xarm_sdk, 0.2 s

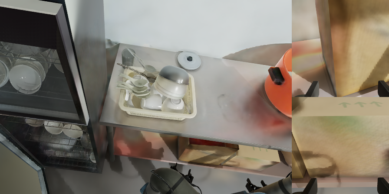R 144 -710 -369, 82 -27 -50, -31 -95 0, 88. L 310 -276 -374, 75 -56 -35, -59 -80 0, 88. Camera 33 172 937, 53 -20 -82, -21 -97 11
right.set_servo_cartesian([144.1, -710.2, -369.1, -180.0, -59.8, -18.4])
right.set_gripper_position(850)
left.set_servo_cartesian([309.9, -276.3, -374.5, -179.9, -69.4, -36.5])
left.set_gripper_position(850)

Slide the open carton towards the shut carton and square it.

finish()
